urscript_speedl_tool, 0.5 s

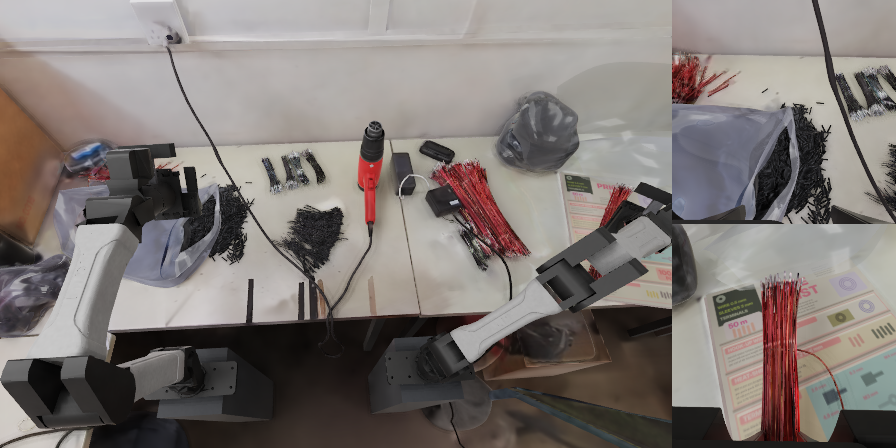R 718 812 441, 37 68 64, 85 3 -52, 25. L -337 661 422, -4 70 71, 100 -1 7, 74. Camera 877, 1 87 50, 100 -1 0

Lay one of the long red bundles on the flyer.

speedl(in_tool([0.010, 0.086, 0.051, -0.27, 0.02, 0.23]), a=5) # right
rq_move(255) # right
speedl(in_tool([0.000, 0.000, 0.000, 0.00, 0.00, 0.00]), a=5) # left
rq_move(0) # left
